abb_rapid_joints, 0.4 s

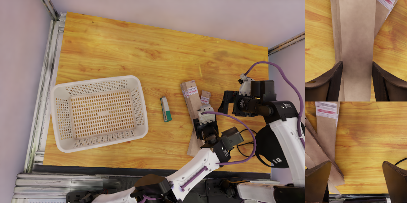R joints 3 104 88 -60 2 7, 359 -292 123, 23 -3 -97, -7 -100 1, 84. L joints -64 141 126 -50 -28 -76, 295 -185 66, 58 -13 -81, 23 -92 31, 43. Camera 302 198 827, 13 -19 -97, -2 -98 19
T_ROB_R: MoveAbsJ [2.8,104.0,87.6,-60.3,1.6,6.6], vmax, fine, tool0;
T_ROB_R: g_MoveTo 84.1;
T_ROB_L: MoveAbsJ [-64.0,140.8,125.7,-50.2,-27.9,-76.4], vmax, fine, tool0;
T_ROB_L: g_MoveTo 43.0;

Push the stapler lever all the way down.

T_ROB_R: g_MoveTo 85.2;
T_ROB_L: MoveAbsJ [-63.0,140.1,124.1,-48.2,-27.8,-75.3], vmax, fine, tool0;
T_ROB_L: g_MoveTo 57.3;
